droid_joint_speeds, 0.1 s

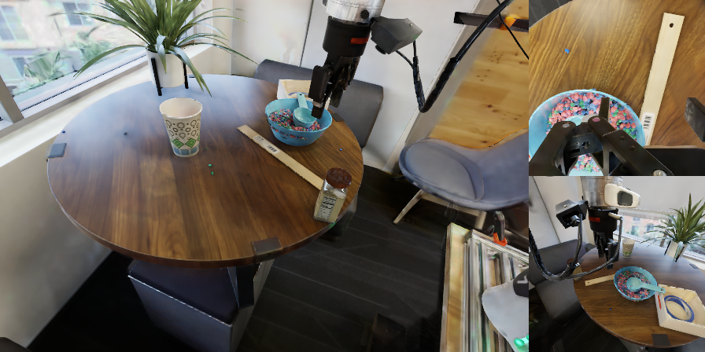R joints 11 -2 -11 -114 0 112 7, 543 5 144, -1 1 -100, 14 99 1, 72. Camera 414 514 400, 33 -67 -67, -85 -52 10

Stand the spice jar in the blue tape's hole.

[0.08, -0.16, 0.15, -0.17, -0.03, 0.00, 0.31, 0.18]
